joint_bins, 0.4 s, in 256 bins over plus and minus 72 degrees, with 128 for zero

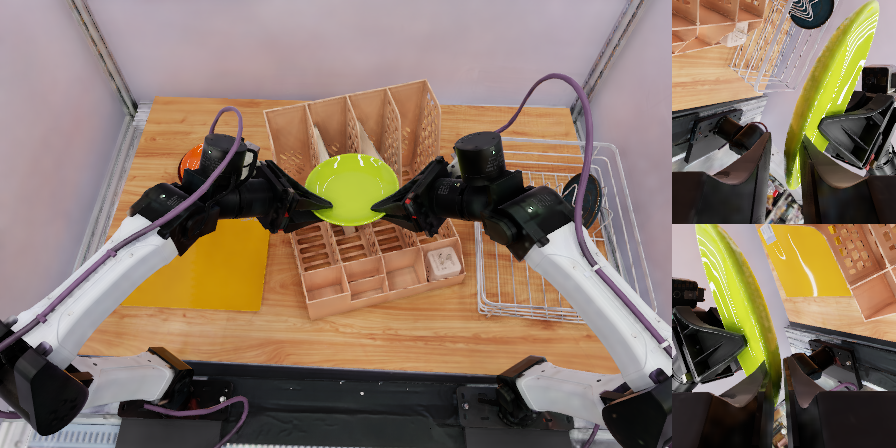R joints 31 66 69 -38 -20 78, 240 -58 304, 48 68 -55, -33 -44 -83, 7. L joints -32 68 66 -32 22 -82, 242 42 294, 44 -72 -54, 39 -38 84, 17. Camera -189 -7 953, 52 3 -85, 3 -100 -2

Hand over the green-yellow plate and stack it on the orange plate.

128 128 128 127 128 129 0 128 128 128 129 128 128 0
